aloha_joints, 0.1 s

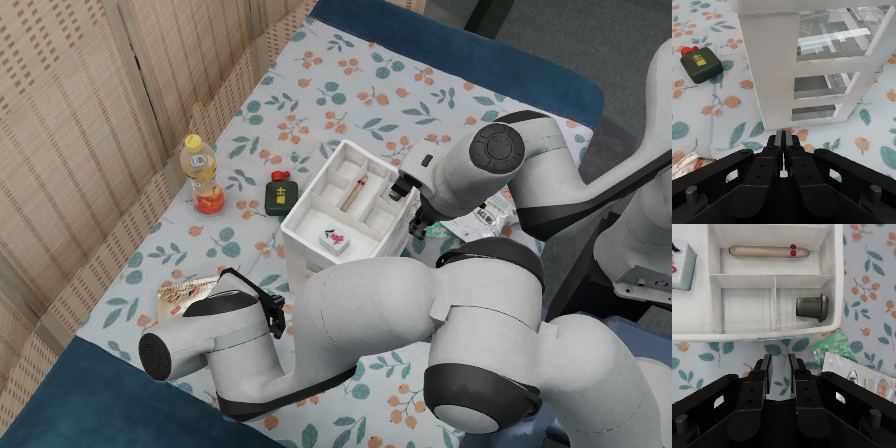R joints 13 -21 22 -152 -14 141 7, 386 -39 229, 28 -15 -95, -16 -98 11, 17. L joints 4 32 2 -106 -47 110 93, 578 157 110, -18 -69 -70, -97 26 0, 1. Camera 264 610 1327, 20 -46 -87, -92 -39 0
[0.063, 0.555, 0.041, -1.843, -0.812, 1.916, 1.621, 0.02, 0.220, -0.361, 0.379, -2.646, -0.236, 2.454, 0.120, 0.20]

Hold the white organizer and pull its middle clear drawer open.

[0.063, 0.555, 0.041, -1.843, -0.812, 1.916, 1.621, 0.01, 0.297, -0.444, 0.160, -2.567, -0.016, 2.235, -0.197, 0.33]
